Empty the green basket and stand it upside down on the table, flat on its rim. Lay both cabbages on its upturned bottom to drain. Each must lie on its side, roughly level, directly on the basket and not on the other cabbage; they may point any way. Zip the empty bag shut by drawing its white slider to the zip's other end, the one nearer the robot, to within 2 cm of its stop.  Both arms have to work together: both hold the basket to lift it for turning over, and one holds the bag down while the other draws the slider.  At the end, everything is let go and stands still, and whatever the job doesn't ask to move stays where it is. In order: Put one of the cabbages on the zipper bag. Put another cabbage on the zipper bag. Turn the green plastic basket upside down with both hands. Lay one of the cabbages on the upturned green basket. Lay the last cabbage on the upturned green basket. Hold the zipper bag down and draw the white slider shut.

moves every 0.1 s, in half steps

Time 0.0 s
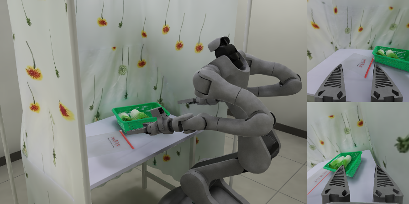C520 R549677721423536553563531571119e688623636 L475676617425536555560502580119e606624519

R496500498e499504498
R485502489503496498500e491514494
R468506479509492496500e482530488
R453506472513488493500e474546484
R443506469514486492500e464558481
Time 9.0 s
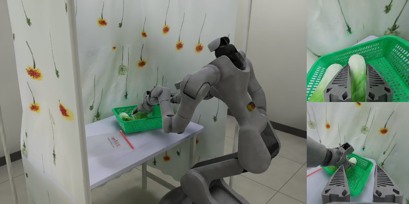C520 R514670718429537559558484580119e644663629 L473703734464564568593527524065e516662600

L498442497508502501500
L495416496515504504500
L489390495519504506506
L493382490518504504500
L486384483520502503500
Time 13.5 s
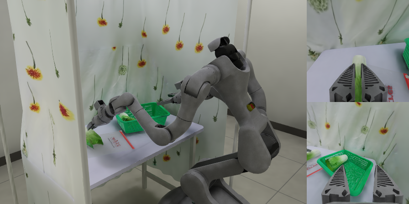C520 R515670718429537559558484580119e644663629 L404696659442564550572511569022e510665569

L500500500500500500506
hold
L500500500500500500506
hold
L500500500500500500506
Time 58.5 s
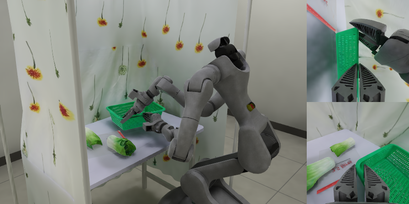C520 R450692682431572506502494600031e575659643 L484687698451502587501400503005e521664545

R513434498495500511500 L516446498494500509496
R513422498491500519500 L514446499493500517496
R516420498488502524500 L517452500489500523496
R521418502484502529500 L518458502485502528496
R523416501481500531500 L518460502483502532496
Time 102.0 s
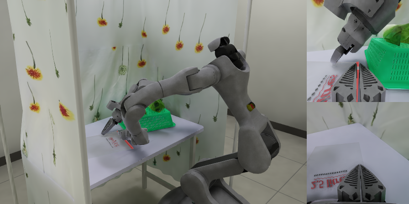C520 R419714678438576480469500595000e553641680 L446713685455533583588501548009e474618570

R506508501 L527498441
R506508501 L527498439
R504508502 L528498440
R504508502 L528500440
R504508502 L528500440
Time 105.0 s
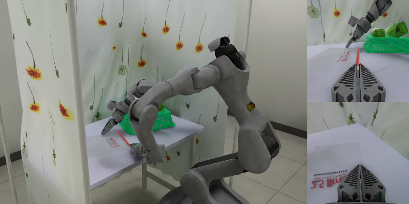C520 R419714678438576480469500595000e553641679 L468713640455533583588501548009e483616541

R505508504 L500500500500500500522
R505508504 L500500500500500500522
R505508504 L500500500500500500514
R505508504
R505508504
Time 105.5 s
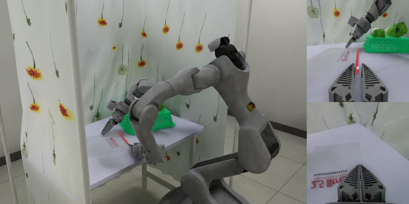C520 R419714678438576480469500595000e553641679 L468713640455533583588501548029e484616541

R505508504
R505508504
R505500504500500497507 L501490494504500502506
R507494503500500497507 L503480490505500504506
R505474496499500498537 L503462488509498506539
R502454489500500503535 L503444490515498507537
R501432474499500508540 L500436497516498506520
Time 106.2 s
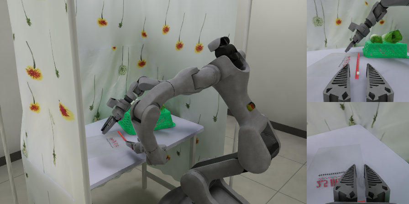C520 R420708676438576480469500595039e554642680 L469704639454524585588502547068e485615538

R504426465497500510536 L497438502513498505500
R506434461494500509525 L493452507508500504500
R506440461495500511509 L490462510505500504500
R507458468496500508500 L493480507
R505472477496500505500 L498494504e495498506
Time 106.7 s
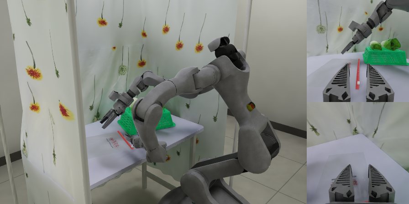C520 R421694669432571479469499595068e557647680 L468695640453519586588501548069e487613535

R502486489
R500492493 L498496504
R499496496 L498496501
R499496496
R499496496
R499496496
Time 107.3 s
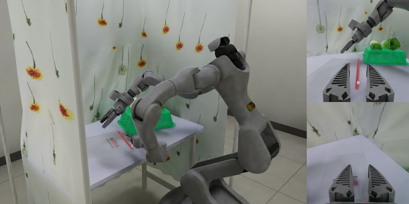C520 R421693668432570478469500595068e558647680 L468695641453518586588502548069e486613535

R499496498
hold
hold
hold
hold
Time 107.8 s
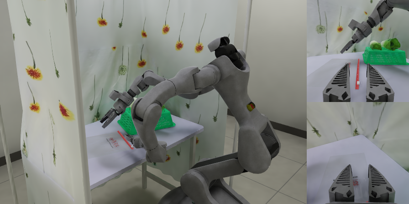C520 R421693668432570478469500595068e558647680 L468695641453518586588502548069e486613535

hold
hold
hold
hold
hold
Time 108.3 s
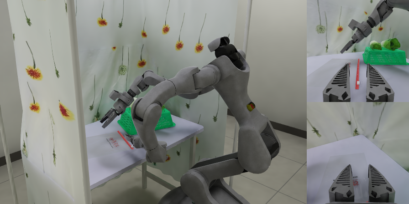C520 R421693668432570478469500595068e558647680 L468695641453518586588502548069e486613535

hold
hold
hold
hold
hold
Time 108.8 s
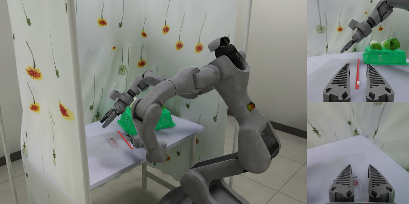C520 R421693668432570478469500595068e558647680 L468695641453518586588502548069e486613535

done
